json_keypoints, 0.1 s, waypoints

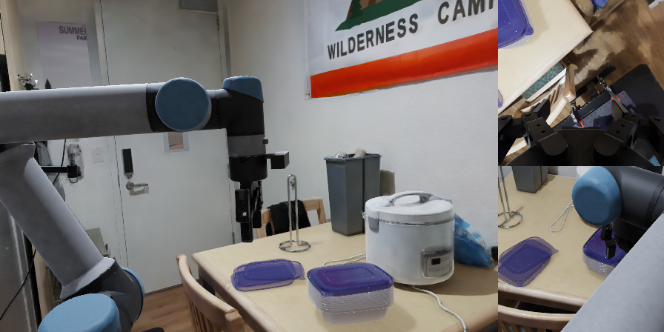R 324 6 302, 0 0 -100, -64 -77 0, 85. Camera 19 -583 507, 46 88 -11, 88 -47 -6
{"arm": {"points": [323.6, 6.3, 422.2, 357.3, 46.0, 302.0, 289.7, -34.4, 302.4]}}

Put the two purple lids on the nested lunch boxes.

{"arm": {"points": [323.6, 6.3, 422.2, 344.4, 30.6, 302.1, 302.6, -19.1, 302.3]}}
